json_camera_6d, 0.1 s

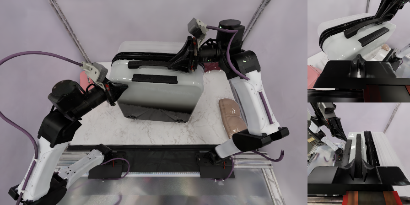R 66 -146 518, -99 0 16, 8 -87 49, 22. L -112 -63 528, 70 -58 42, 71 56 -42, 0. Camera 856, -3 -50 -87
{"right": {"position": [0.066, -0.146, 0.518], "rotation": [-0.143, -0.501, -0.854, 0.079, -0.866, 0.494], "gripper": 0.022}, "left": {"position": [-0.112, -0.063, 0.528], "rotation": [-0.010, -0.591, -0.807, 0.715, 0.560, -0.419], "gripper": 0.000}}

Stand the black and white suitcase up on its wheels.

{"right": {"position": [0.067, -0.145, 0.514], "rotation": [-0.139, -0.487, -0.862, 0.075, -0.873, 0.481], "gripper": 0.000}, "left": {"position": [-0.116, -0.061, 0.532], "rotation": [-0.004, -0.590, -0.807, 0.727, 0.553, -0.408], "gripper": 0.000}}
